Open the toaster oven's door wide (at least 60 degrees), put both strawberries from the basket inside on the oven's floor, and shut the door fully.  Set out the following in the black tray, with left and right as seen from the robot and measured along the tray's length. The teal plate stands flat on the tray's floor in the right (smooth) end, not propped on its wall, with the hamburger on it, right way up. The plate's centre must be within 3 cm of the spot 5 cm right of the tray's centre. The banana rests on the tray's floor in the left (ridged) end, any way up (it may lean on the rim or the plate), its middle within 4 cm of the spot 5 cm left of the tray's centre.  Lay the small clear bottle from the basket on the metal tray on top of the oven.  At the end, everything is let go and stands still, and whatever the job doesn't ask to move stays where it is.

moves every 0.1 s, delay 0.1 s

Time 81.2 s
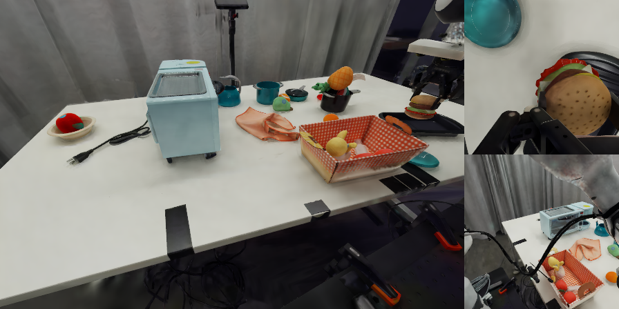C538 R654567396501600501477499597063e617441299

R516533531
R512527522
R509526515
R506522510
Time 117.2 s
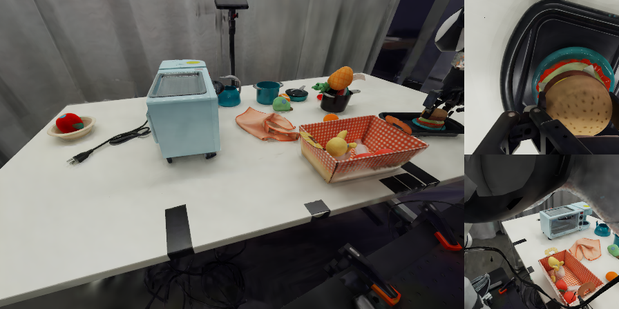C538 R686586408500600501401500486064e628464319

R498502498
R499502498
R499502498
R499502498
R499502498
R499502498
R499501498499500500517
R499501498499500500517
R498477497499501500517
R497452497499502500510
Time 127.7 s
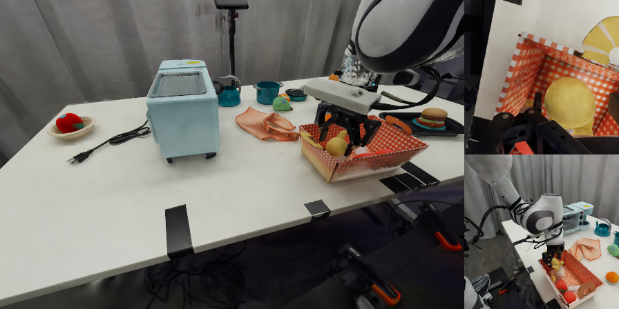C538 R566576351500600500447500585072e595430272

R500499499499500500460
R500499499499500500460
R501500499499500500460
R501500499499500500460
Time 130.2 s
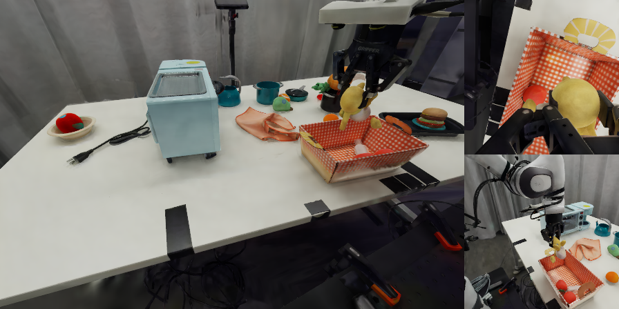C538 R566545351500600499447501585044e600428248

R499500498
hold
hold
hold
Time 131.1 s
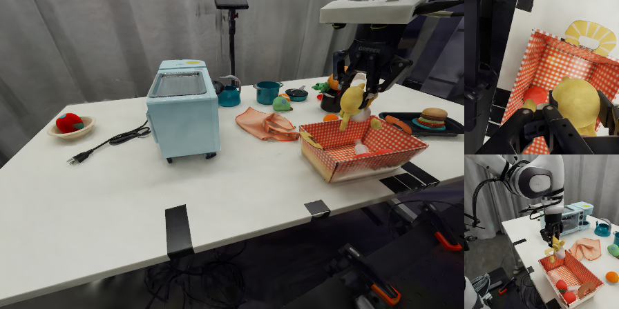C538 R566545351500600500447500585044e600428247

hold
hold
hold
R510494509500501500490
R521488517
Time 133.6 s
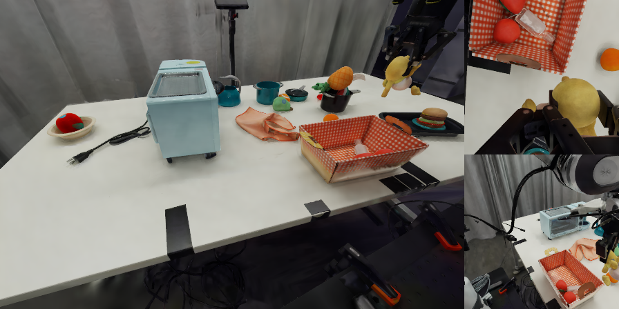C538 R612538385498600504457496590043e604429271

R535506525496501497490
R537510525496501497490
R538512526496501498490
R542515528496501498490
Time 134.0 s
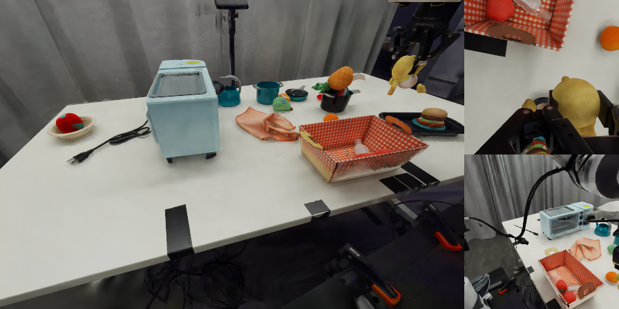C538 R621539392499600504458496591043e605431278

R535513524496501498490
R535518524496501499490
R534521524496501499490
R537525526497502500490
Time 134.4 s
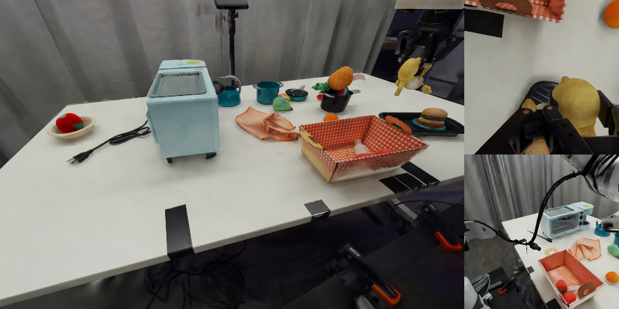C538 R631543397500600503460498591043e607433286

R530521522497502500490
R530527522
R530531522
R532536523
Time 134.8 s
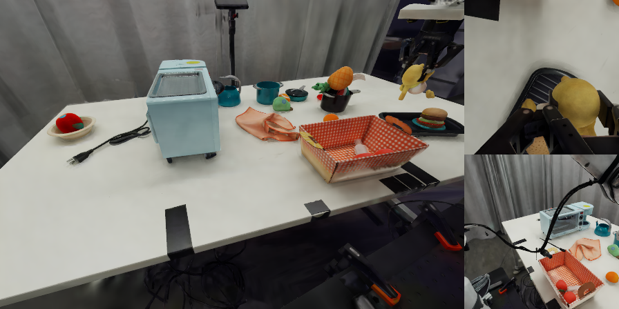C538 R640549401500600501461499592043e609437293

R527531520
R526535518
R524539516499501500490
R524542515
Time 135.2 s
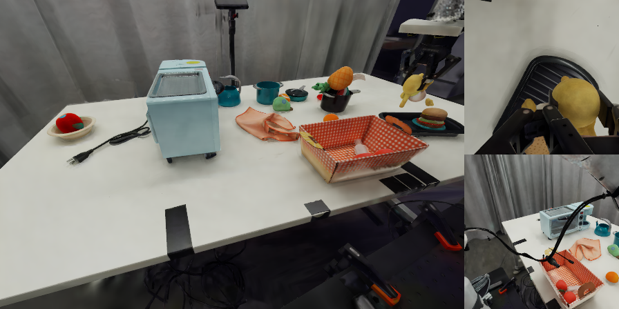C538 R647557404500600501462499592043e612441300

R520537512
R517535510
R513531509
R510528508
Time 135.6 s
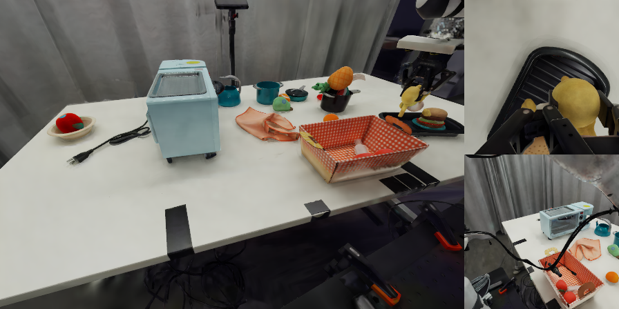C538 R651567406500600501463500593043e614445306

R508525508
R507523507
R507520507
R506518506
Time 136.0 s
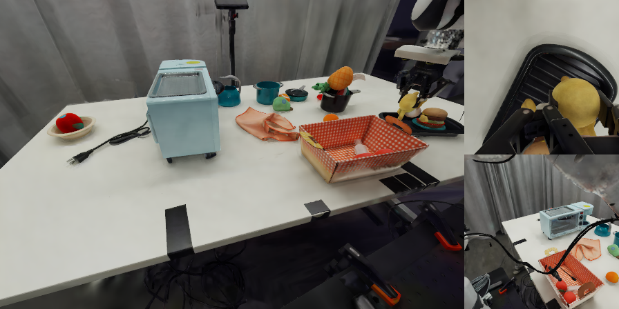C538 R653572406501600501463500593043e615448308

R506517506
R506516506
R506516506
R505514506
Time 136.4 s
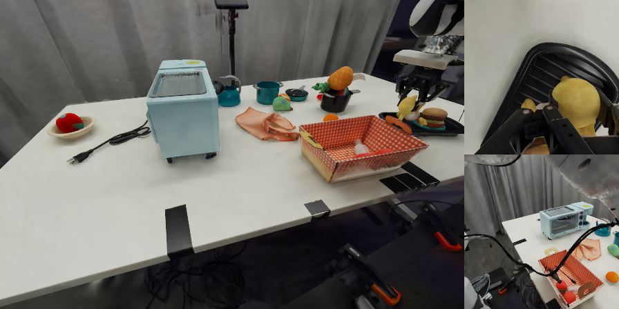C538 R654575406501600501463500593043e615449310

R504512506
R503509506
R503508505
R502507505
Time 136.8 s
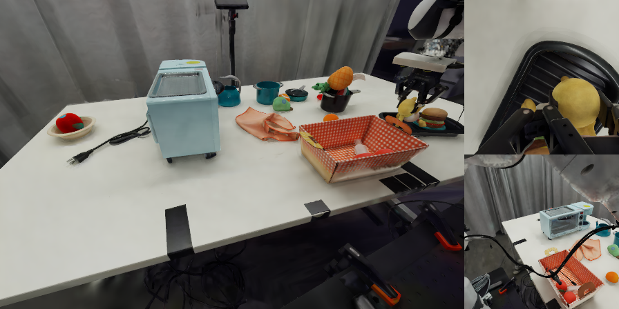C538 R654576407501600500463500593043e616450311

R501505503
R499503502
hold
R498499499
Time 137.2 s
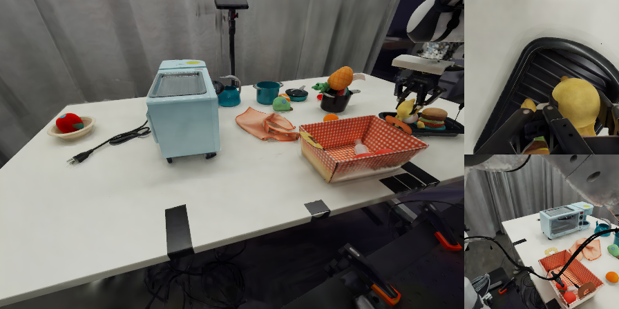C538 R655578408500600500462500593043e616451312

R498499498
R499499498
R499499498
R499499498
R499499498
R499499498
R499499498
R500499498
R500498498500501500523
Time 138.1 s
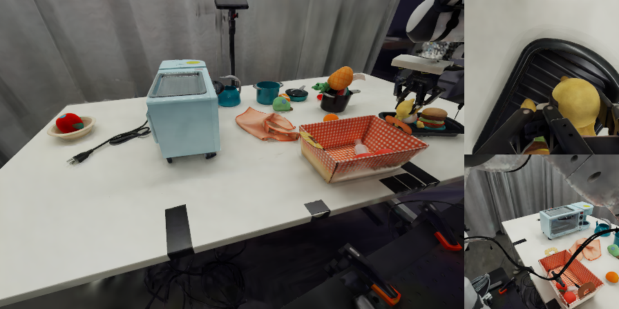C538 R655578408500600500462500593043e616451312

R500498498500501500524
R496479496500500500524
R493460493500499499516
R482455486502495498506
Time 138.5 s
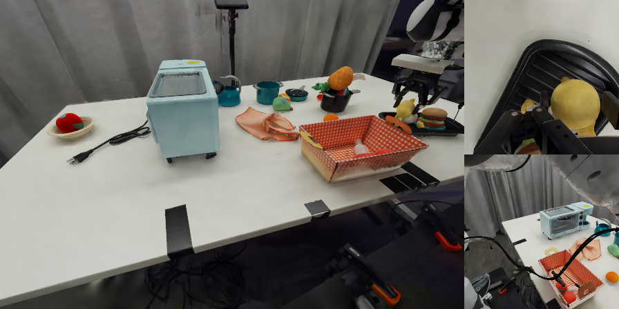C538 R654576407499600500462500593067e616450310

R473457478503491496500
R471471474503490495500
R467481467503487494500
R466487466505485493500
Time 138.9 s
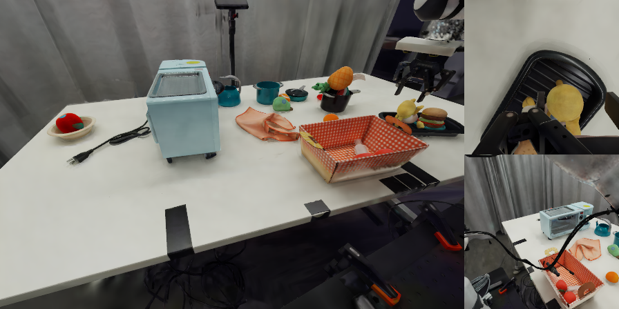C538 R646564404501600502455499589066e612443302

R466489466506484492500
R464488464506484492500
R462487463506484492500
R461486463507485493500
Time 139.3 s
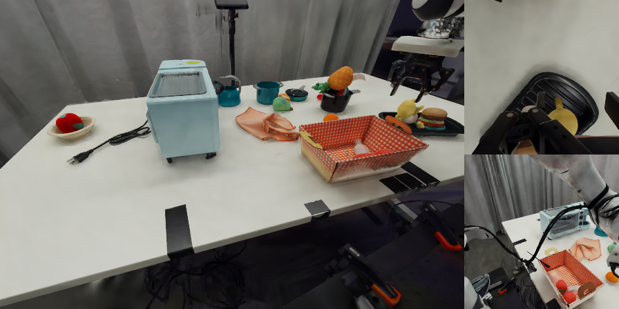C538 R636562396506600505442499582066e609437293

R472488472506489495500
R472488472506490495500
R471488472507489494500
R465488469507487494500
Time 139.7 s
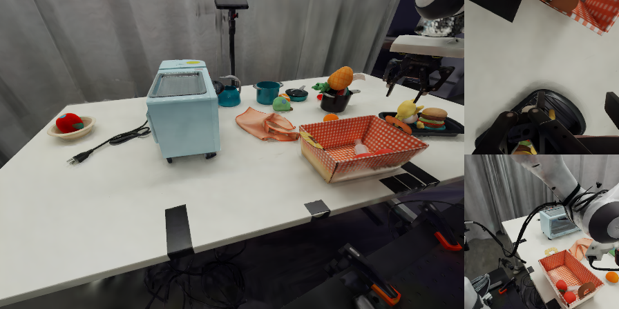C538 R628559388510599509433500574066e606432282

R471490475506491495500
R469489474506491496500
R468488474507490495500
R464488471508487495500
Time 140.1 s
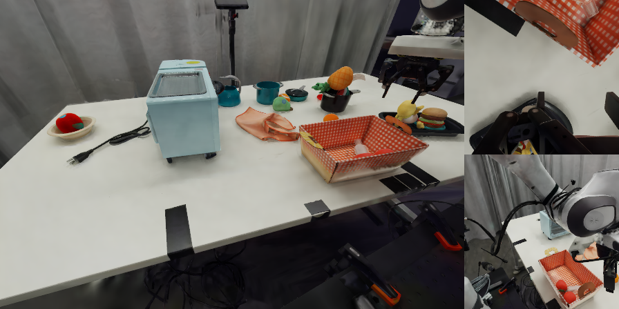C538 R619556382513598513425501566066e604430273

R470490476507490496500
R468490474507489496500
R467490474508487495500
R465491474508486495500
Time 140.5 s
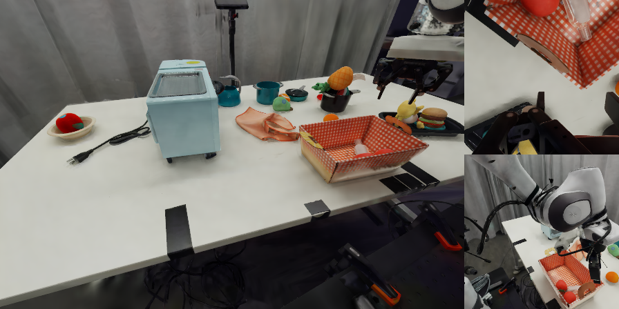C538 R610554375515597519418502557066e602428264

R462493471509484495500
R464494472509483495500
R470495476508485495500
R475502480507489497500
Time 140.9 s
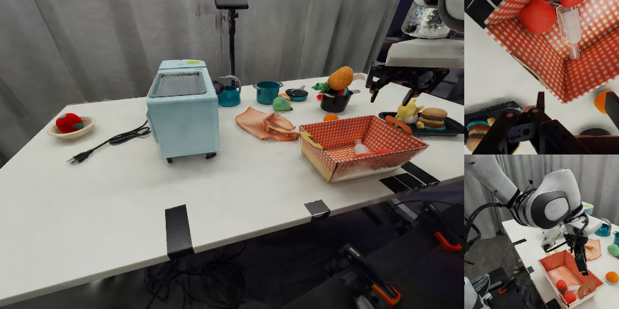C538 R601553368517595526410505543066e601428255

R479506485506492498500
R482510488505494499500
R485510491504495500500
R488509494504496500500
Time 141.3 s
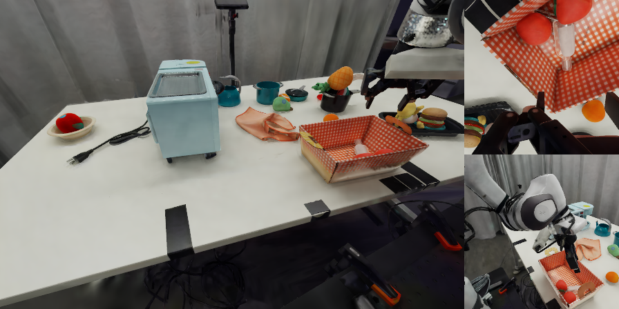C538 R596555364518594529407506537066e600428251

R490507496504497500500
R490507496504497500500
R490508497504497501500
R490508497504497501500
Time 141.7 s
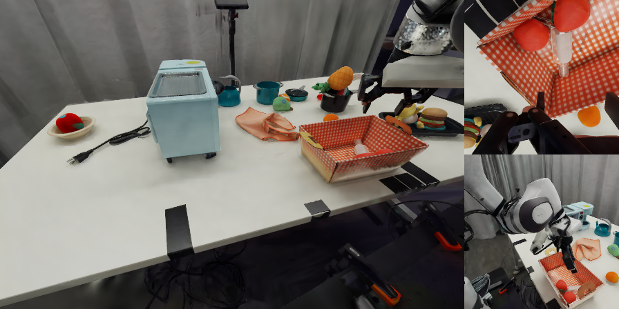C538 R594557362519593531407507535066e599428251

R491507498503498501500
R492505499503499501500
R493504500503499502500
R494503501503499502500
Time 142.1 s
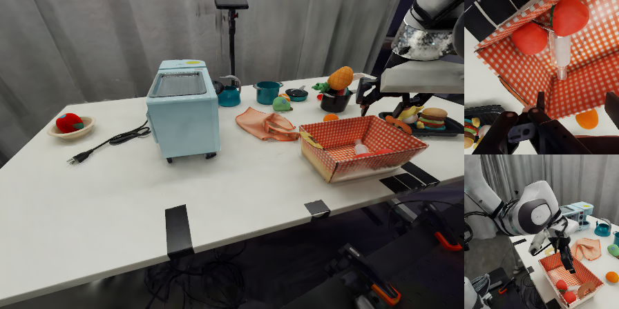C538 R593558361519593531406507535066e599428252

R495503501503499502500
R495503501502499502500
R495503500
R496502500
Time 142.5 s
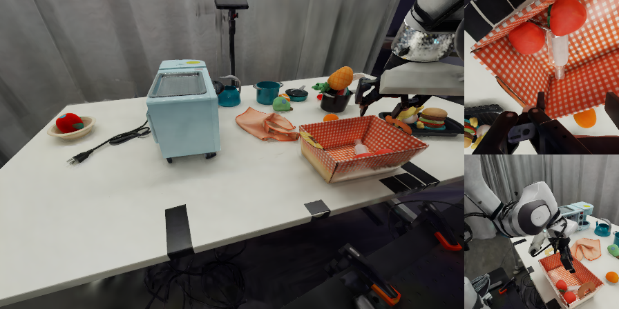C538 R592559362517593533406506534066e598428252

R498501500
hold
hold
hold
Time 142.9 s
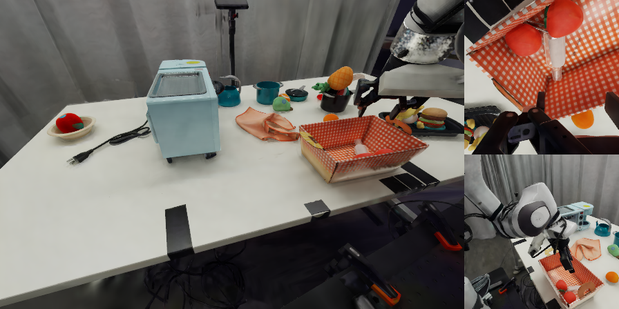C538 R592559362517593533406505534066e598428253

R503514503500500500484
R505529505500500500484
R507541506500500500487
R507550508
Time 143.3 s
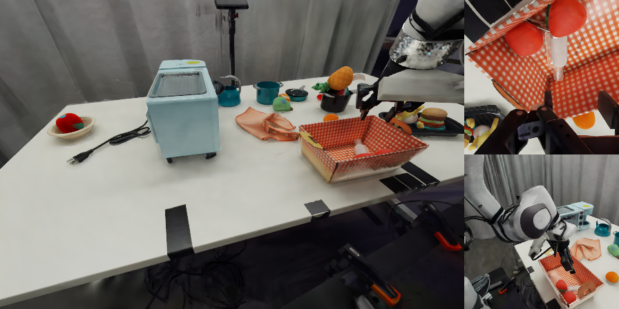C538 R593564362518592535406506533050e598428259

R505551512
R503548517499501502500
R500536518499501503500
R499530519499501503500
